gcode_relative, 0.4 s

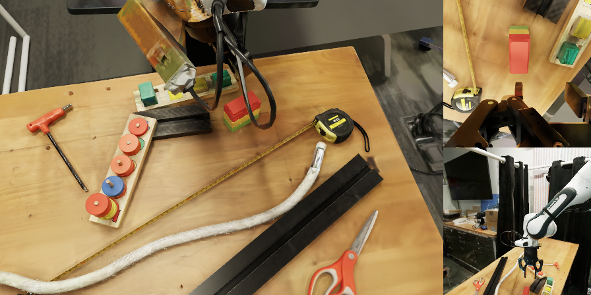R 484 110 153, -15 25 -96, -84 -54 -1, 47. Camera 869 92 601, -46 0 -89, 0 100 0

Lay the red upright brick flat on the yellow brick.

G91 G1 X0.2 Y0.0 Z0.3 A0.0 B0.0 C0.0 S47.4
